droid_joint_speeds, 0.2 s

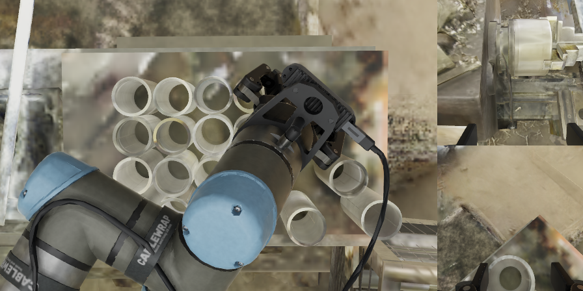R joints -121 -139 -55 -47 86 9, 710 -884 192, 39 -34 -86, -66 -75 0, 65. L joints -45 -54 -109 -86 72 41, 375 343 441, 48 -1 -88, -1 -100 0, 88. Camera 699 -793 1008, -7 2 -100, -1 -100 -2

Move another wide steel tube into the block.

[-0.38, -0.09, 0.52, -0.96, 0.65, -1.43, 0.32, 0.00, 0.00, 0.00, 0.00, 0.00, 0.00, 0.00]
